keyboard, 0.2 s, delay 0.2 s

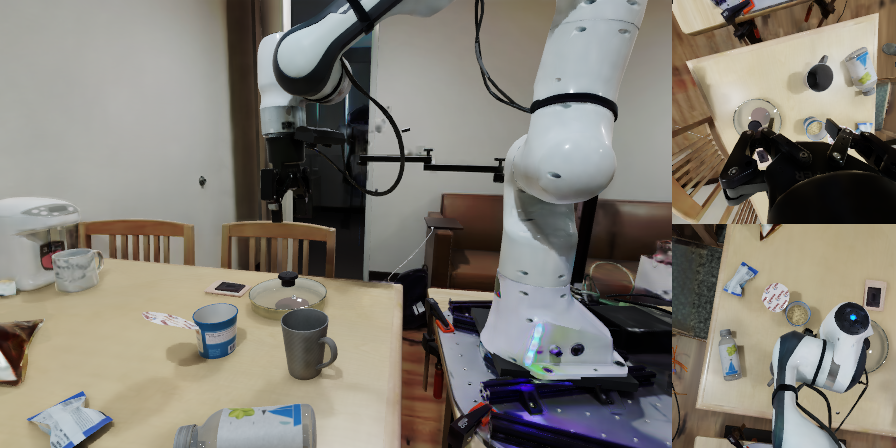R -91 151 686, 6 100 -6, -42 -3 -91, 89. Camera 416, 0 23 97, 100 -2 0

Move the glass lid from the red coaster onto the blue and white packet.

> a3 f15 w25 j1
